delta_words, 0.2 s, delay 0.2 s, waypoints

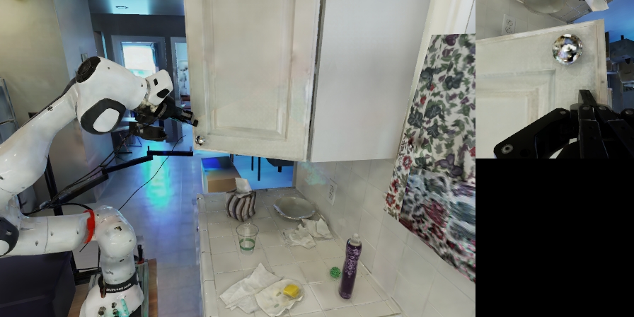R -139 191 845, 56 50 67, -77 2 63, 0. Camera 769, 0 35 94, 100 0 0

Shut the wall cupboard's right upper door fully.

R right 30 down 8 away 62 tipaway 1 cw 9 tipleft 1
